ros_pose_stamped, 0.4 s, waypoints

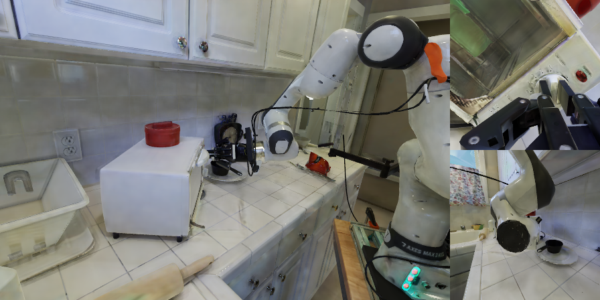R 664 -107 143, 93 34 -11, 31 -61 73, 17. Camera 348 647 435, 29 -90 -31, -94 -33 6
pose: {position: {x: 0.6638, y: -0.1066, z: 0.1432}, orientation: {x: 0.621, y: 0.412, z: 0.648, w: 0.158}}
gripper: {position: 0.0166}

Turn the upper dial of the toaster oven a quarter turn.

pose: {position: {x: 0.6602, y: -0.1092, z: 0.1390}, orientation: {x: 0.710, y: 0.243, z: 0.661, w: 0.006}}
